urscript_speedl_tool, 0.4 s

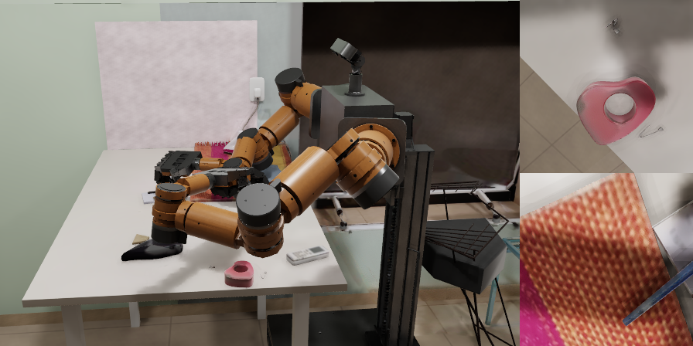R -349 801 1961, -1 100 5, 51 5 -86, 12, tips -97 -82 140, -84 -95 136, -55 -105 136, -38 -90 41, -19 -109 34. L -27 653 1459, 34 92 -21, -8 24 97, 136, tips -93 52 164, -169 196 129, -145 219 126, -37 91 42, -19 109 34. Camera 820, 0 34 94, 100 0 0

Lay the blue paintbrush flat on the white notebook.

speedl(in_tool([0.013, -0.018, 0.006, 0.00, 0.01, 0.10]), a=5) # right
rq_move(236) # right
set_thumb([0.000, 0.000, 0.000]) # right
set_index([0.000, 0.000, 0.000]) # right
set_middle([0.000, 0.000, 0.000]) # right
set_ring([0.000, 0.000, 0.000]) # right
set_little([0.000, 0.000, 0.000]) # right
speedl(in_tool([0.000, 0.000, 0.000, 0.00, 0.00, 0.00]), a=5) # left
rq_move(26) # left
set_thumb([0.000, 0.000, 0.000]) # left
set_index([0.000, 0.000, 0.000]) # left
set_middle([0.000, 0.000, 0.000]) # left
set_ring([0.000, 0.000, 0.000]) # left
set_little([0.000, 0.000, 0.000]) # left
